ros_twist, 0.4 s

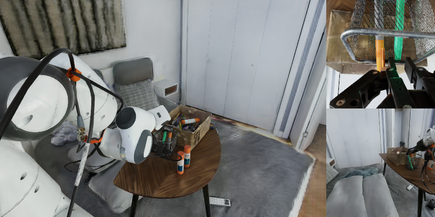R 530 86 121, 79 13 -60, -17 99 -1, 21. Camera -55 -319 603, 72 51 -47, 57 -82 -2

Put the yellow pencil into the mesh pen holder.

twist: {linear: {x: 0.002, y: -0.002, z: 0.006}, angular: {x: -0.01, y: 0.01, z: 0.00}}
gripper: {position: 0.021}
